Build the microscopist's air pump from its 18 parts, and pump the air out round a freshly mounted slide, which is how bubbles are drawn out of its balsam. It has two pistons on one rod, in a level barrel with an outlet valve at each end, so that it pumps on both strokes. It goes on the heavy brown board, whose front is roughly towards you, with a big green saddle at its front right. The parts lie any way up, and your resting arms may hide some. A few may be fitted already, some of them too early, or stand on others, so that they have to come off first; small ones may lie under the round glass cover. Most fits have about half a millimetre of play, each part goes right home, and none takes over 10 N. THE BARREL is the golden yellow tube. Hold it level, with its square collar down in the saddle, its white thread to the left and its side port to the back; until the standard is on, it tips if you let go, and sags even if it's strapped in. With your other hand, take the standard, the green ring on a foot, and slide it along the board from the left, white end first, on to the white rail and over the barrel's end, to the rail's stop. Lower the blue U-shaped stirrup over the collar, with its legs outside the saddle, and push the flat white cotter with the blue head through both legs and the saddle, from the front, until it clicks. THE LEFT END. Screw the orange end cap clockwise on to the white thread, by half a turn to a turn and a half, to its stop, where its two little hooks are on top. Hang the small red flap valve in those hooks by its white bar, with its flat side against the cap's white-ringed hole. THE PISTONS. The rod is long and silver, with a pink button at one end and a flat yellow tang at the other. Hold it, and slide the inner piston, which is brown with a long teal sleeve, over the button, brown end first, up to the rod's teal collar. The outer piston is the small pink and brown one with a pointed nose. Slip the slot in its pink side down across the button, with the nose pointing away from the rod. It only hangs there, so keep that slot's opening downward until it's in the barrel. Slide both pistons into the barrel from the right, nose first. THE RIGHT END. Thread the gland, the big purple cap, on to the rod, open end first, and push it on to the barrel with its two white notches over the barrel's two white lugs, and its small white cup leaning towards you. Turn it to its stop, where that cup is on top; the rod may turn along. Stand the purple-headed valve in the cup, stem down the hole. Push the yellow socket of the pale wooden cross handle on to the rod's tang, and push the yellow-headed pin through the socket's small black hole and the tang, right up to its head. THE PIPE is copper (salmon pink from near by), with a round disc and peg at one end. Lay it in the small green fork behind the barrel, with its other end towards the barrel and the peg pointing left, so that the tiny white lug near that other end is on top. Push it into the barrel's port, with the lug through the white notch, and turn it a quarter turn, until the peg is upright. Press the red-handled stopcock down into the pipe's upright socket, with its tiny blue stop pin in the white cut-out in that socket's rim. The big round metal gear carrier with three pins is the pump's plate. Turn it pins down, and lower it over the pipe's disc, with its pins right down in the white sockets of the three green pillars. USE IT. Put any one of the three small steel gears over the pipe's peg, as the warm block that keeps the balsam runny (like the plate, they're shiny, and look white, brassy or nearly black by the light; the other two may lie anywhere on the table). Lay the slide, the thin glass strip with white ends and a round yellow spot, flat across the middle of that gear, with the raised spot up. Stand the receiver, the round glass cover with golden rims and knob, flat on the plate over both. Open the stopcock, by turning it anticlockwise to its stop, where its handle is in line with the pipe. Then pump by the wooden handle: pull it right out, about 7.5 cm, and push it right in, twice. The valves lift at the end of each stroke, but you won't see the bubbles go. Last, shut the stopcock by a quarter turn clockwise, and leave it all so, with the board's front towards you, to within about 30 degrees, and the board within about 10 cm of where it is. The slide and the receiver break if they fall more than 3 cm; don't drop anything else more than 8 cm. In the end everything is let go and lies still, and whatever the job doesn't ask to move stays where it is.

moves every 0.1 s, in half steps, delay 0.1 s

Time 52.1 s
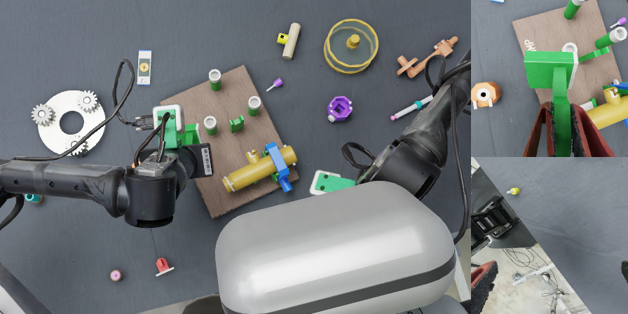C580 R553720270494599487534514593092 L483714295510590542599485508012

hold
hold
L499508502496498501490
L496526499482494504490
L493550494466490503490
L495568486454488502490
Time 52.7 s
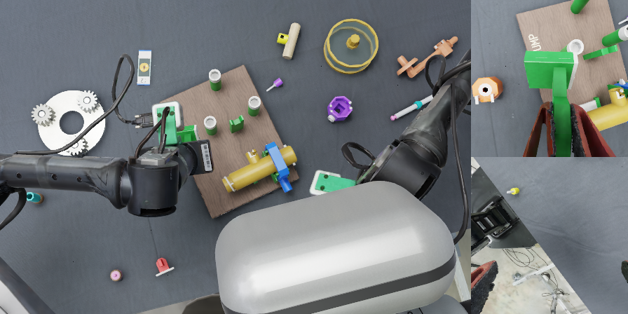C580 R553720270494599487534514593092 L482718296506595532598489515012

L502578476442486499490
L513578468435484495490
L524570465432480492490
L535558462433480486490
L543544464440482484490
